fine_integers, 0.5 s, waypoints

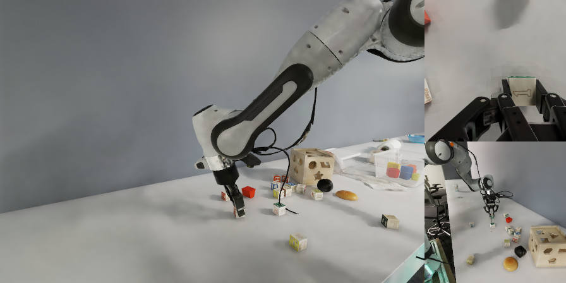R 541 107 26, -16 -30 -94, -87 49 -1, 30. Camera 142 590 372, 73 -66 -19, -67 -74 1
54092,10698,2590,14261,-24474,2623,3015

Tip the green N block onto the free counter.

54099,11258,2315,14291,-24408,2527,4
